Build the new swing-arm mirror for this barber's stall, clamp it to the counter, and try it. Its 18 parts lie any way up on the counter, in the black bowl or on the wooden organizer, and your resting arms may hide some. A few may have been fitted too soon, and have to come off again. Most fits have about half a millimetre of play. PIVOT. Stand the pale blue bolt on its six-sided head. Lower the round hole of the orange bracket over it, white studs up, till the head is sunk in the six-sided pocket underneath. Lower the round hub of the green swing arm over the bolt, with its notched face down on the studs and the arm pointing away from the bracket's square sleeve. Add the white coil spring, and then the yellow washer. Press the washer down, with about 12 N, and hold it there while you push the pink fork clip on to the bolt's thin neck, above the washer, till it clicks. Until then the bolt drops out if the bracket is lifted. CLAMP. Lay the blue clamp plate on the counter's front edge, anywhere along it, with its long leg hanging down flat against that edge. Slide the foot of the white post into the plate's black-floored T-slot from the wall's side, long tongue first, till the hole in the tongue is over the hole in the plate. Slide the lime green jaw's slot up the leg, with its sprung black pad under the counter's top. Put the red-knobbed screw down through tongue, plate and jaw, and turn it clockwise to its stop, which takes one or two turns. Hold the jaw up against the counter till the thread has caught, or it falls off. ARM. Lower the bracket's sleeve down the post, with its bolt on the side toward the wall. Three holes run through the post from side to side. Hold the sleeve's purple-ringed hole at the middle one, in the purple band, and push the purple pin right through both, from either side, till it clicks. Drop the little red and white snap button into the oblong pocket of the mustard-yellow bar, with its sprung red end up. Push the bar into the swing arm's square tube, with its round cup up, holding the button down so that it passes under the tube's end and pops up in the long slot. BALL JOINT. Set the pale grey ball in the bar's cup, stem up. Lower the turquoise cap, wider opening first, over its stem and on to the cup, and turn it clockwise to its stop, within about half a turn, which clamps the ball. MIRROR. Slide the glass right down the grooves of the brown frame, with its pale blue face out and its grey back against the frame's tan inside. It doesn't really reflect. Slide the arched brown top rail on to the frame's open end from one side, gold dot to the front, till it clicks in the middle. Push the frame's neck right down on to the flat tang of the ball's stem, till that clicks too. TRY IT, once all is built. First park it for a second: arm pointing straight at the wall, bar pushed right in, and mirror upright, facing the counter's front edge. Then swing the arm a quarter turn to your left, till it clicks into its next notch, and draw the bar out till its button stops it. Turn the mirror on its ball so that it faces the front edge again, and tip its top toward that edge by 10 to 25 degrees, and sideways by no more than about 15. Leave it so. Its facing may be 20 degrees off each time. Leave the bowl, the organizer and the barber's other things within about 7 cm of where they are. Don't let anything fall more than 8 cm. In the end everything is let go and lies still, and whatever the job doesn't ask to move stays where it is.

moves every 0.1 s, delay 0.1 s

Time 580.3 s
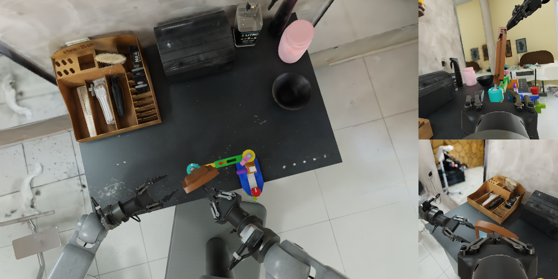C583 R496713247440561552559489580003e615636160 L472751248586504550549515414059e377716132

R496499504
R496499504
R497499503
R497500503
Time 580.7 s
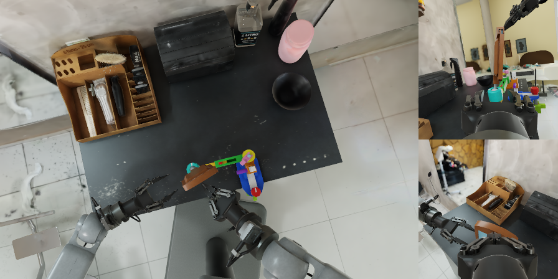C583 R496713249440561552559489580003e614636162 L472751248586504550549515414059e377716132

R497500503
R497500502
R497499502
R497499502
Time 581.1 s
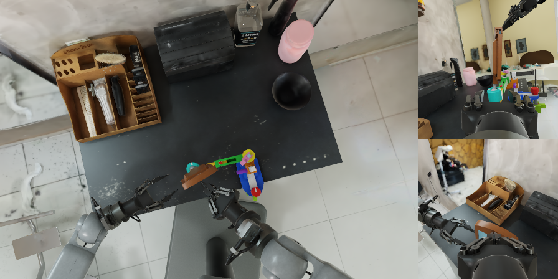C583 R495713249440561552559489580003e613635162 L472751248586504550549515414059e377716132

R497499502
R497499501
R497499501
R498500501
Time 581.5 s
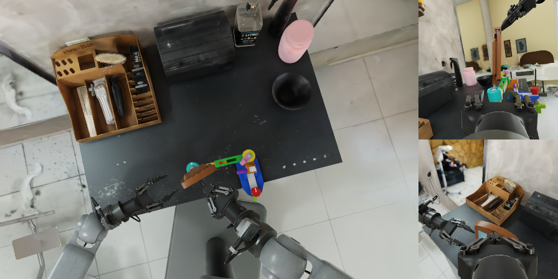C583 R495713250440561552559489580003e613635163 L472751248586504550549515414059e377716132

R498500501
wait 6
R499500500
hold
hold
hold
hold
R501500500
R501500499
R502500498
R502501497
R502501496
R503501497
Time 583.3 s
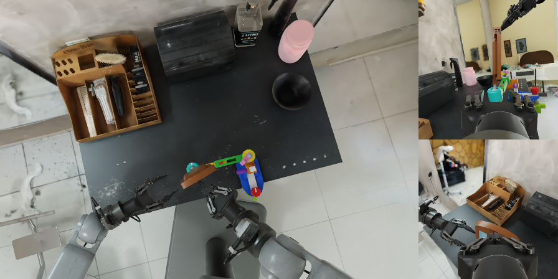C583 R494713249440561552558489580003e613635163 L472751248586504550549515414059e377716132

R503500498
R503500498
R502500498
R502501499
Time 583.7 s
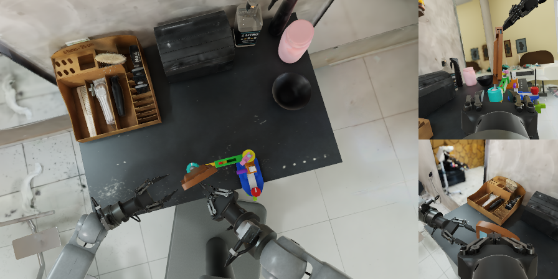C583 R494713248440561552558489580003e613635162 L472751248586504550549515414059e377716132

R502500499
R503500499
R503500499
R502501499
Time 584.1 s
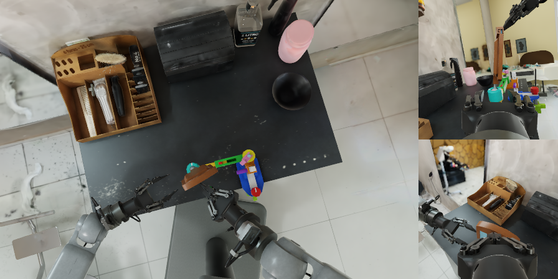C583 R495713248440561552558489580003e614635162 L472751248586504550549515414059e377716132

R502501499
R502501499
R503501499
R503501499
R502500499
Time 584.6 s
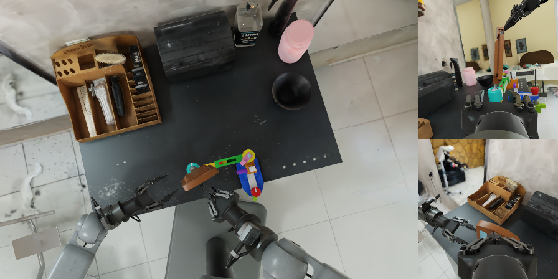C583 R495713247440561552558489580003e614636161 L472751248586504550549515414059e377716132

R502500498
R502501498
R502501497
R502501498
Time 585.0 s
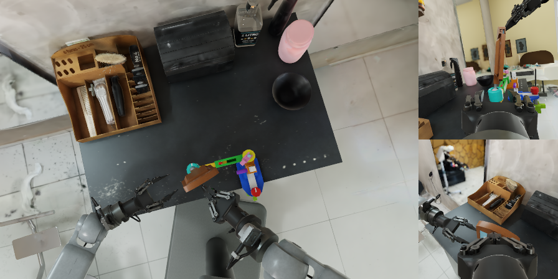C583 R496713246440561552558489580003e614636161 L472751248586504550549515414059e377716132

hold
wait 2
R501500501
R499500503
R498499504
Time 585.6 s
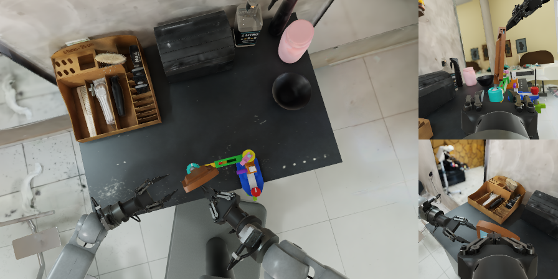C583 R496713247440561552559489580003e614636161 L472751248586504550549515414059e377716132

R498499505
R497500504
R496500504
R496500503
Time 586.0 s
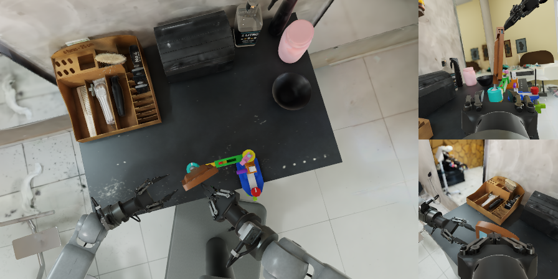C583 R495713248440561552559489580003e614635162 L472751248586504550549515414059e377716132

R496499502
R496499502
R496499501
R495499501
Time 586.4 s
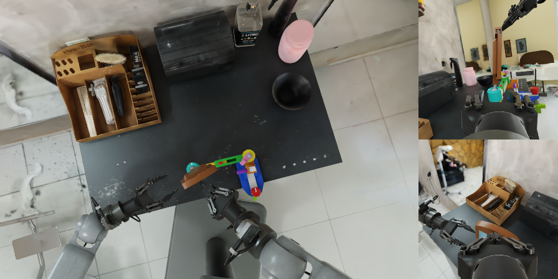C583 R495713249440561552559489580003e612635163 L472751248586504550549515414059e377716132

R495499501
R496500501
R496500501
R496499500
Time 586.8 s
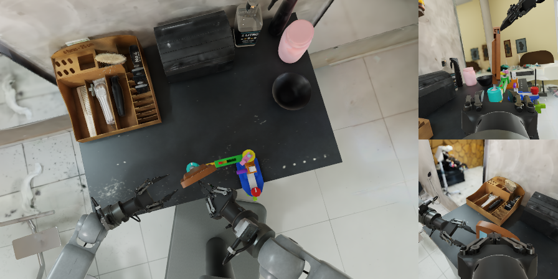C583 R493713250440561552559489580003e612635163 L472751248586504550549515414059e377716132

R496499500
R497499500
R498499501
hold
